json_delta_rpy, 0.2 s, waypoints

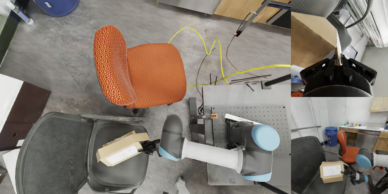R 606 96 616, 95 17 25, -30 63 71, 12. Camera 557 -74 1868, 0 -15 -99, -100 2 0

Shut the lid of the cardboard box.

{"arm": {"position": {"x": 0.9, "y": -2.3, "z": -2.6}, "rotation": {"roll": 1.9, "pitch": 0.9, "yaw": 0.1}}}
